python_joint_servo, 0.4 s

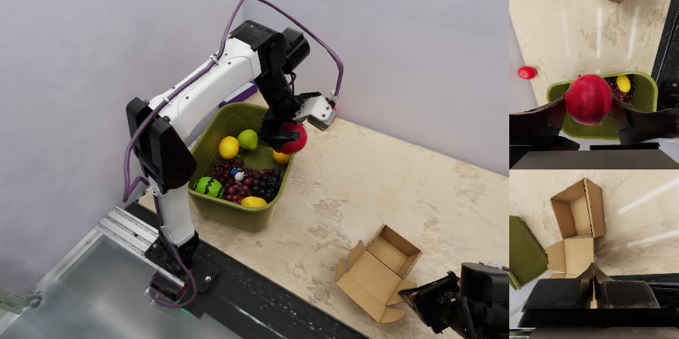R joints 24 41 29 -40 1 56, 178 -197 104, 56 23 -80, -38 -78 -49, 1. L joints -15 98 112 -86 24 73, 325 180 273, 16 -46 -87, -98 -1 -17, 78. Camera -133 13 741, 55 31 -78, 50 -87 1
right.servo_j([0.421, 0.708, 0.498, -0.703, 0.017, 0.976])
right.gripper.move(0.001)
left.servo_j([-0.264, 1.709, 1.948, -1.494, 0.410, 1.268])
left.gripper.move(0.078)

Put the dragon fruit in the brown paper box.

right.servo_j([0.421, 0.708, 0.498, -0.704, 0.018, 0.976])
right.gripper.move(0.000)
left.servo_j([-0.437, 1.748, 1.985, -1.431, 0.308, 0.921])
left.gripper.move(0.068)
